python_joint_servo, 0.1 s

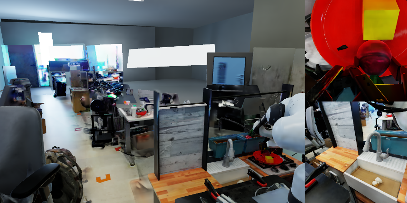R joints -41 81 1 -50 9 151 -25, 646 -532 71, 32 -14 -94, 38 92 -1, 50. Camera -349 609 747, 94 -27 -23, -27 -96 0
arm.servo_j([-0.714, 1.418, 0.019, -0.879, 0.155, 2.638, -0.430])
arm.gripper.move(0.050)

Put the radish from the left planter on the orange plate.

arm.servo_j([-0.721, 1.421, 0.026, -0.874, 0.173, 2.638, -0.441])
arm.gripper.move(0.010)
